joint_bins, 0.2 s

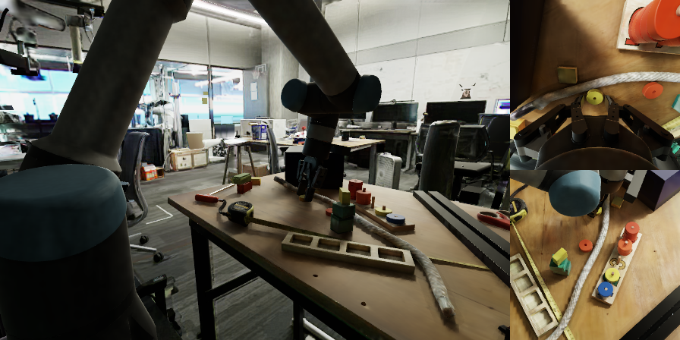R joints -180 -63 96 -111 -84 24, 564 158 23, -23 10 -97, -41 -91 0, 45. Camera -1 -319 250, 61 76 -21, 78 -63 -2

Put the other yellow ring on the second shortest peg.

128 128 128 128 128 128 123
